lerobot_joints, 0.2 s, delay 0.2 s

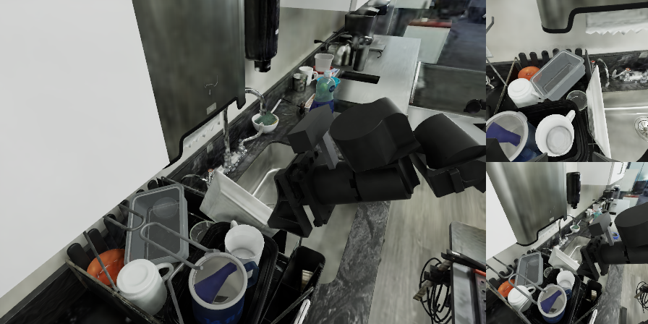R joints 27 120 130 -44 22 19, 519 203 437, 85 1 -52, -3 -100 -7, 52. Camera 420 497 784, 40 -68 -61, -87 -49 -2
{"j1.pos": 26.5, "j2.pos": 119.9, "j3.pos": 130.0, "j4.pos": -44.0, "j5.pos": 21.9, "j6.pos": 18.6, "grip.pos": 71}

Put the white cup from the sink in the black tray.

{"j1.pos": 26.6, "j2.pos": 120.5, "j3.pos": 130.3, "j4.pos": -44.7, "j5.pos": 21.8, "j6.pos": 18.5, "grip.pos": 70}
